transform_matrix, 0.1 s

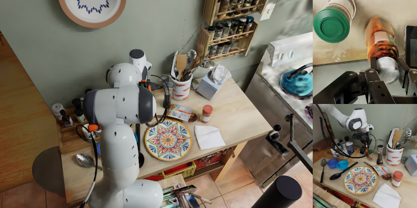R 631 -193 132, 20 -2 -98, 11 99 0, 30. Camera -236 -39 1126, 59 -18 -79, -29 -96 0
matrix: -0.973 0.109 0.204 0.631 0.107 0.994 -0.019 -0.193 -0.205 0.003 -0.979 0.132; gripper: 0.030

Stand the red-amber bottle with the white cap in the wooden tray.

matrix: -0.973 0.109 0.205 0.631 0.107 0.994 -0.020 -0.192 -0.206 0.002 -0.979 0.145; gripper: 0.015
